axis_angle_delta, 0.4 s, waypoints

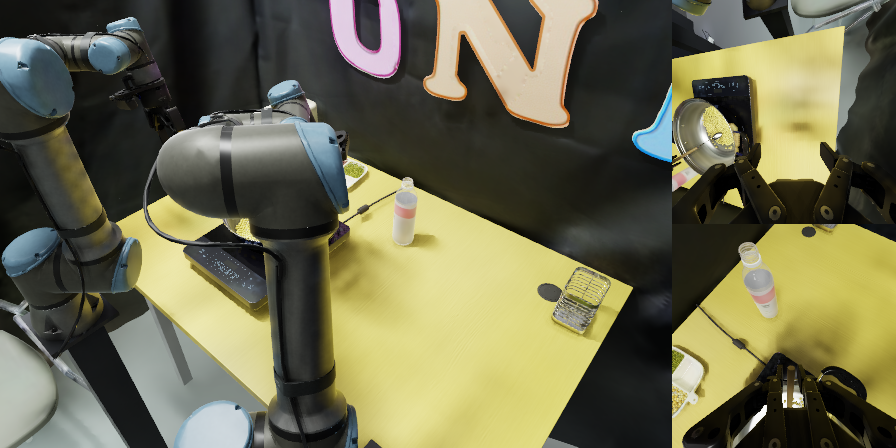R 589 -12 161, 20 -29 -94, -82 -57 0, 24. L 437 437 225, 1 -26 -96, 0 96 -26, 87. Camera -120 -666 912, 56 52 -65, 67 -75 -2

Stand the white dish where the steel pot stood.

right position: -0.1 0.2 1.0; gripper: 2.5
left position: 0.0 0.0 0.0; gripper: 8.7
